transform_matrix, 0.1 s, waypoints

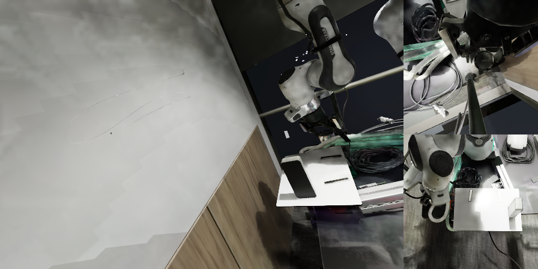R 250 -227 64, -15 -34 -93, 91 -42 0, 77. Camera 238 599 437, 60 -78 -17, -76 -48 -45
matrix: 0.387 0.909 -0.153 0.250 0.845 -0.417 -0.336 -0.227 -0.369 0.001 -0.929 0.064; gripper: 0.077

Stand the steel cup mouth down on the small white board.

matrix: 0.374 0.913 -0.160 0.254 0.843 -0.407 -0.352 -0.232 -0.387 -0.003 -0.922 0.060; gripper: 0.039
